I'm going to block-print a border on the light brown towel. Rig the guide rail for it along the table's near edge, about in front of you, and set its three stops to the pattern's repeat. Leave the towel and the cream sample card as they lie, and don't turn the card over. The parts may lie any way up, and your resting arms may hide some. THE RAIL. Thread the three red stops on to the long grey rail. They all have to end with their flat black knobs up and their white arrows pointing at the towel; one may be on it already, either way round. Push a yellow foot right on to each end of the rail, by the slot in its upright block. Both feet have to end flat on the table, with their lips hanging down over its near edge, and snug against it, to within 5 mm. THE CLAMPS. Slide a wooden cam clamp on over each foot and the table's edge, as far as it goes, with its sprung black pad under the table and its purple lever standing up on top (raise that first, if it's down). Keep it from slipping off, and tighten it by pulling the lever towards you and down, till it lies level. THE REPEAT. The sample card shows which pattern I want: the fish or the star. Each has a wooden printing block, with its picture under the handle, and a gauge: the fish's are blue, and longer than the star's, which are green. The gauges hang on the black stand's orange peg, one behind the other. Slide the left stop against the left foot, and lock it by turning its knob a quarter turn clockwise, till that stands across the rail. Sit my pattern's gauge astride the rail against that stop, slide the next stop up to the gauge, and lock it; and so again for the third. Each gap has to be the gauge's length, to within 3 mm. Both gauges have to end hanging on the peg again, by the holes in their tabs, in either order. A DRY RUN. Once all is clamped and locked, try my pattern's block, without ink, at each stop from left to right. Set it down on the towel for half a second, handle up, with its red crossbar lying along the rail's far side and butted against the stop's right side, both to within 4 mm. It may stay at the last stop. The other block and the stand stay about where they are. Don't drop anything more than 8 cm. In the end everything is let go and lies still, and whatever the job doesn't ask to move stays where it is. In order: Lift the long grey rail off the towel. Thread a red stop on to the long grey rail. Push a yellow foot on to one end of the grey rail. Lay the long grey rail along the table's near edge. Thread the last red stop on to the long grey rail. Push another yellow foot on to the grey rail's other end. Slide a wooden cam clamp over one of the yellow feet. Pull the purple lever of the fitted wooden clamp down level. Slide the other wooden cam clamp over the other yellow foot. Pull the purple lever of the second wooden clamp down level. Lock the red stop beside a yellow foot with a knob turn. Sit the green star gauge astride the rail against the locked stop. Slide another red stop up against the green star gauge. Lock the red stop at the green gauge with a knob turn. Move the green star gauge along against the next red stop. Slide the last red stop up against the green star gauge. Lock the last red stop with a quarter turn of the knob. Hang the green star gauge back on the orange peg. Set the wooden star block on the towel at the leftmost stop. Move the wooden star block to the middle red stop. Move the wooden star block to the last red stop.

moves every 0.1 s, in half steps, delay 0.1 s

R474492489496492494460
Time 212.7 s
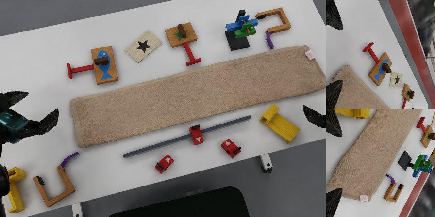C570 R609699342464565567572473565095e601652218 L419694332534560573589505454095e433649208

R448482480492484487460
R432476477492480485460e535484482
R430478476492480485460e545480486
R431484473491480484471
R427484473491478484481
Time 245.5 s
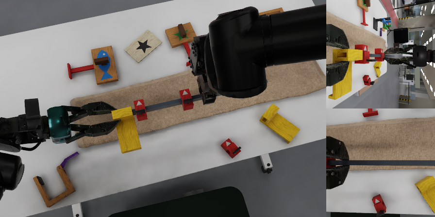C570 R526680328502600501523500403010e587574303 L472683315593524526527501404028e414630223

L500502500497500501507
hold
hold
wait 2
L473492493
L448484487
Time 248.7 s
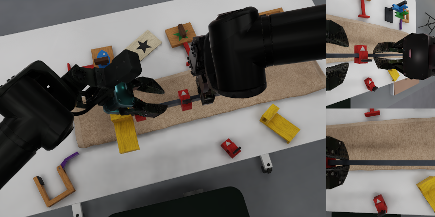C570 R525680328501600501524500403010e587574303 L502673322571568518524500403035e413618240

L510504501
L506500502
hold
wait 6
L511514499
L521526501501500498500
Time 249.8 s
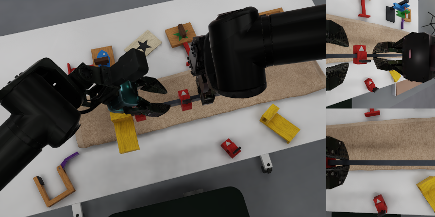C570 R525680328501600501524500403010e587574303 L503674323569570518525500403035e415619242

L526528498
L518522497501498498500
L515516501
L513514500
L513512500
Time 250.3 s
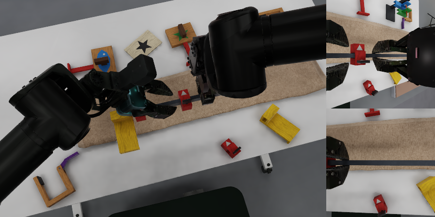C570 R525680328501600501524500403010e587574303 L507679324570569519525501403035e417621242

L513512500
L513512500
L511510499
L506508500
L506508500
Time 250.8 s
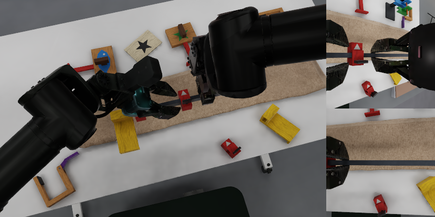C570 R525680328501600501524500403010e587574303 L510681324570569519525501403035e419623243

L504506499500500500465
L503504497498500499465
L501502498501500498474
L501500498501500498491
L501500498500500500491
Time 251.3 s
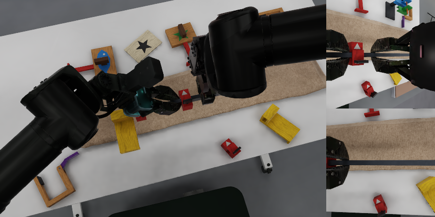C570 R526680328501600501523500403010e587574303 L511682324570569519525501403010e420623244

L500500500500500500490
hold
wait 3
R498498499500500500523
R498498499500500500523
R500500500500500500520
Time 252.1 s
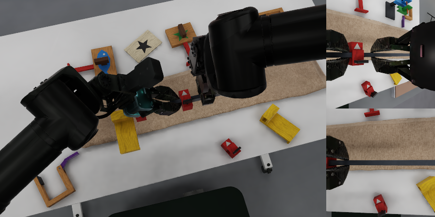C570 R525680328501600501523500403018e587574303 L511682324570569519525501403010e420623243

R503502499500500500509
hold
hold
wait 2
R500470500
R500440500
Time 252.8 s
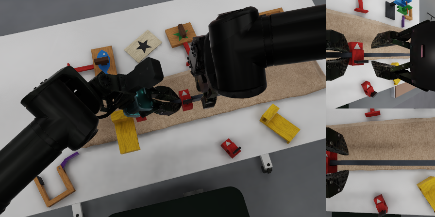C570 R525680328501600500524500403032e588573303 L511682324570569519525501403010e420623243

R498436506
R513448485502492501500
R531458464500484500500
R541476455500478500538
R543496453500476500538
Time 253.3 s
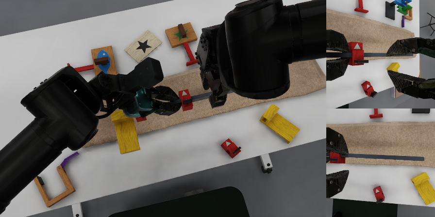C570 R528668324501600500529500404032e593565301 L511682324570569519525501403010e420623243

R545512448500478500530
R545518448501478498512
R542528451501478498500
R539534454500480500500
R537544458498484499500
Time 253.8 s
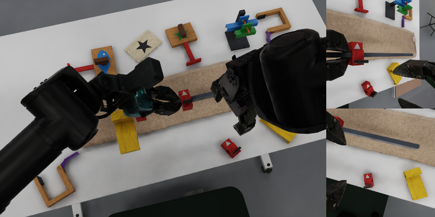C570 R539671311501600501549501413070e605563297 L511682324570569519525501403010e420623243

R534550463498484499500
R525558468500486500500
R522564472499490497500
R519562475499492497500
R515554482498494499500
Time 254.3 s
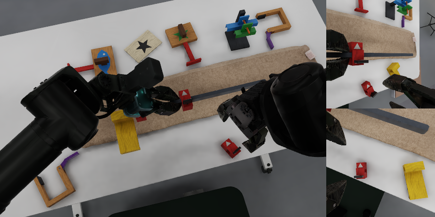C570 R545683304500600501559501419070e609568296 L511682324570569519525501403010e420623243

R511544485
R509526492500498500500
R506520494501496498500
R504520493
R505522491
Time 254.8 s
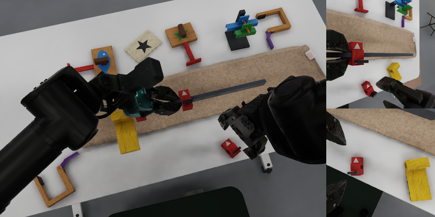C570 R547692301500600501562501421070e608572297 L511682324570569519525501403010e420623243

R506518496500498500500
R505516497
R505516497500498500500
R506516496
R504516495500498500500
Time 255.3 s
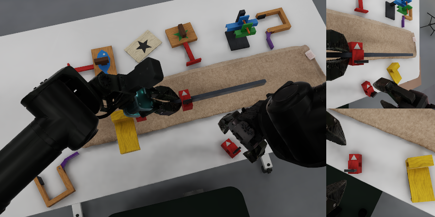C570 R548696300500600501563501422070e608574298 L511682324570569519525501403010e420623243

R501510496
R501504498
hold
hold
R501526503
R501552503
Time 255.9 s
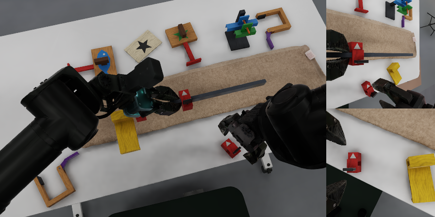C570 R548699299500600501563501423070e607576298 L511682324570569519525501403010e420623243

R503560497
R504554495
R501536496
R503520499
R500506500498500499460
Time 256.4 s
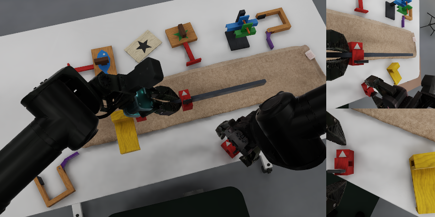C570 R549710299500600501563501423070e604583300 L511682324570569519525501403010e420623243

R500502500498500499460
R500500500500500500460
R500500500500500500460
R500500500500500500460
R501500498500500500460
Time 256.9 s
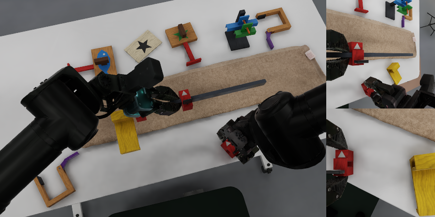C570 R548710299500600501563500423050e604583300 L511682324570569519525501403010e420623243

R506470502500502500490
R511440504
R511424510502504501490
R506452508
R522462516500506500490
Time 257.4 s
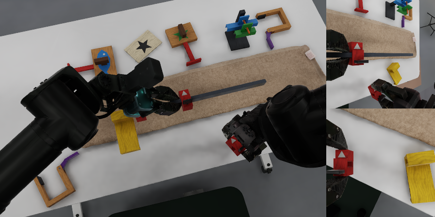C570 R550701300500600501562500422050e609577297 L511682324570569519525501403010e420623243

R543458523500510500490
R551450532502514501490
R532468519502510501490
R530470525502510501490
R540464532501512498490
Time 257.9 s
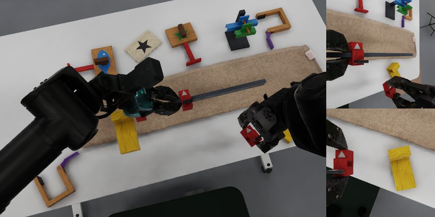C570 R558692304501600500556500417050e617570292 L511682324570569519525501403010e420623243

R542460539503512499490
R539462541502512501490
R541462541502514501490
R542462550502516501490
R540462549502514501490
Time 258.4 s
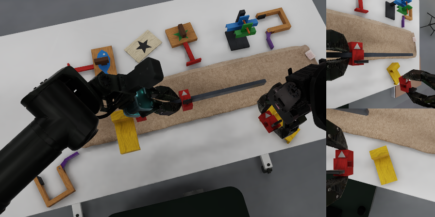C570 R569683312502600500546499411050e627566284 L511682324570569519525501403010e420623243

R541464554503516499490
R538466555503516499490
R528478560502516501490
R521490564500516500490
R505506561501514498490
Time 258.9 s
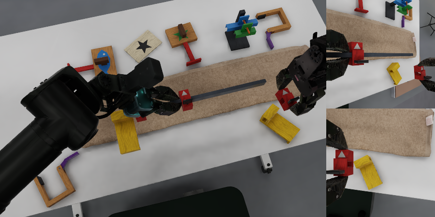C570 R578676326503600500534499406050e630564280 L511682324570569519525501403010e420623243

R492518550503508499490
R486522535500506500490
R491512520
R492508518
R490510518500502500490
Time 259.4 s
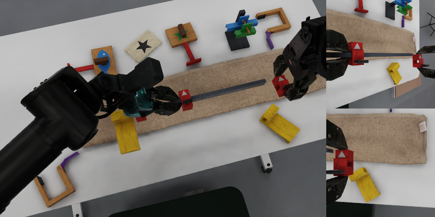C570 R578679335504600500528499404050e624565286 L511682324570569519525501403010e420623243

R491510520
R492508516502504501490
R493506515
R492506512
R493506515
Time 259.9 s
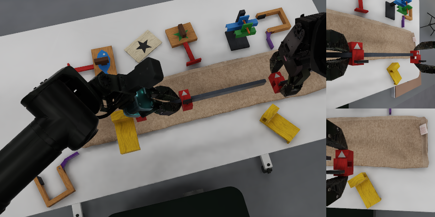C570 R576681339504600500525499403050e621567289 L511682324570569519525501403010e420623243

R494506513500502500490
R495504509
R494500504
hold
hold
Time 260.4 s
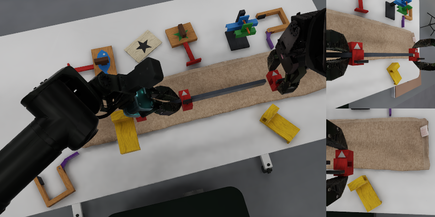C570 R575683341504600500525499403050e619567290 L511682324570569519525501403010e420623243

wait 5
R496498501
R489496501
R487494500
R488494498503500499490
R488496498
R486496497
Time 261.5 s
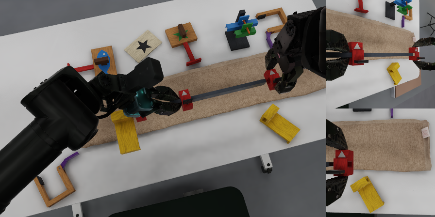C570 R573682341504600501524500403050e617567291 L511682324570569519525501403010e420623243

R486498497
R487500496
R487500496
R487500496
R487500496
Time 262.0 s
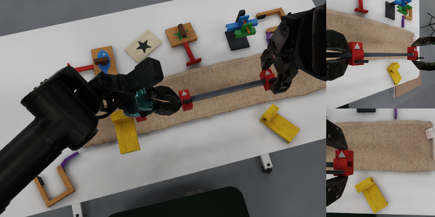C570 R570681340504600502524500403050e616567292 L511682324570569519525501403010e420623243

R487502496
R492502497
hold
hold
hold
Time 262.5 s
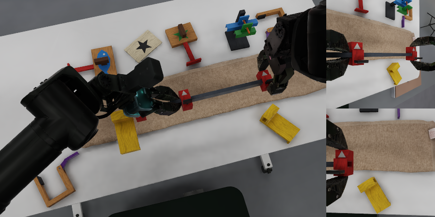C570 R568681340504600502524500403050e615567293 L511682324570569519525501403010e420623243

R477500494500500500508
R454502487
R440502484
R442502485
R465500490500498500517
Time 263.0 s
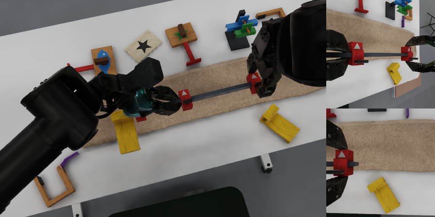C570 R560681338504600502524500403050e610567296 L511682324570569519525501403010e420623243

R487500496500498500517
R502502501500500500514
R502502501500500500506
hold
hold
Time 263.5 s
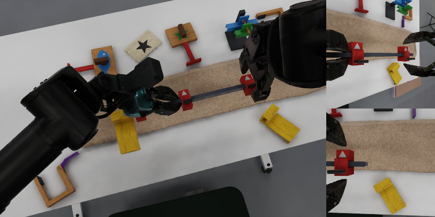C570 R556681337504600502525500403066e607567297 L511682324570569519525501403010e420623243

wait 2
R500470500
R500440500
R497438503
R511466497496492507500
R528488491487484515500
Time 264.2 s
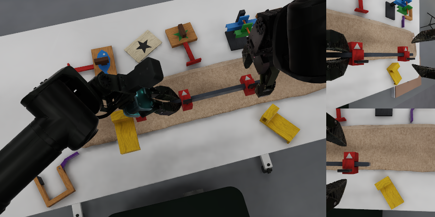C570 R556674337504600502525500403066e609563295 L511682324570569519525501403010e420623243

R547518492484480518500 L481498494
R549538493483478520500 L461494489
R553550488481480519478 L449492489
R553552488480480516477 L449490489
R552552490480478516482 L451490488
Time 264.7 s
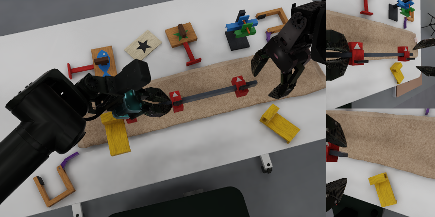C570 R565679334488598485547492412057e621569289 L504681322570569519525501403010e416622240

R550552489481478519493 L451492488
R547548491484482518500 L471496492
R540540492485484512500 L491498497
R531532496488486511500
R515520499494494506500
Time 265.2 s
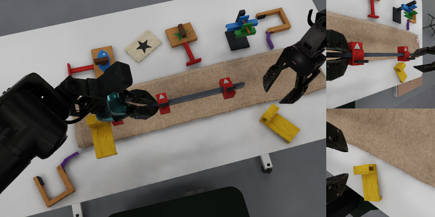C570 R576689331478592467564488424045e621582291 L496680321570569519525501403010e411619236

R513518498494496504500
R509514497494492506500
R513516498494492504500
R511514499496494505500
R506512500496496505500
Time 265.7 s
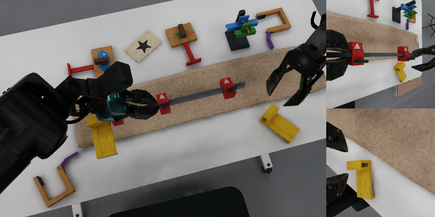C570 R580693330476589461569487428045e617589293 L496680320570569519525501403010e411619236

R509512499497496503500
R507512498497494503500
R507508498496496505500
R503506499
hold
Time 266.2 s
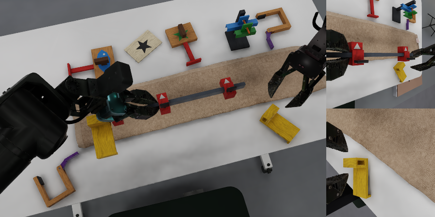C570 R582696329474587457572488432045e613596294 L496680320570569519525501403010e411619236

R496500501
R495498503
R497498501
hold
hold
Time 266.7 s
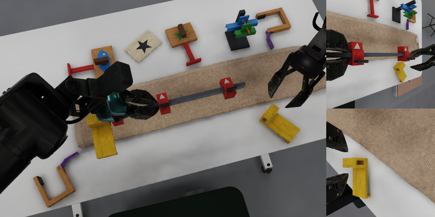C570 R582696329474586457572488432045e613597294 L496680320570569519525501403010e411619236

hold
R493520489
R486542478499498497500
R487550470
R486546472
R496530482
R497516489
